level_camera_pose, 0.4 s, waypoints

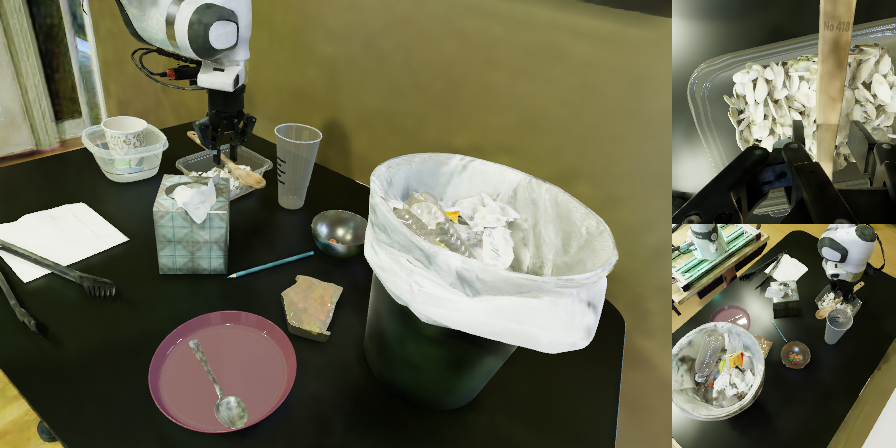R -184 412 833, -1 100 0, 73 1 69, 38. Camera 493, 9 55 83, 99 -15 0
R454603458499600500573501569038

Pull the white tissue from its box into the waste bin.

R454601458499600500573501569038
